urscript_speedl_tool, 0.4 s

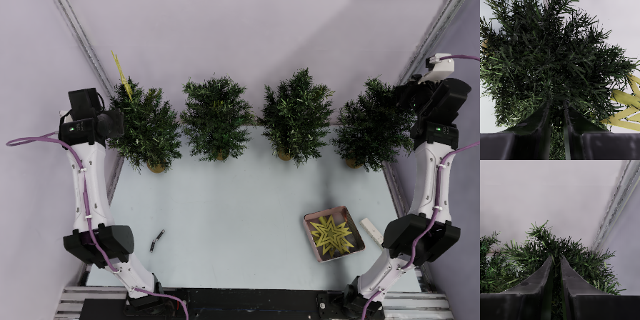R 480 566 625, -1 10 99, 100 2 0, 10. L -367 628 552, -24 66 71, 5 -73 69, 12. Camera 980, -1 84 55, 100 1 0

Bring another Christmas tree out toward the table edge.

speedl(in_tool([-0.003, 0.000, 0.001, 0.00, 0.00, 0.02]), a=5) # right
rq_move(255) # right
speedl(in_tool([-0.013, -0.023, 0.011, 0.05, -0.04, 0.01]), a=5) # left
rq_move(255) # left
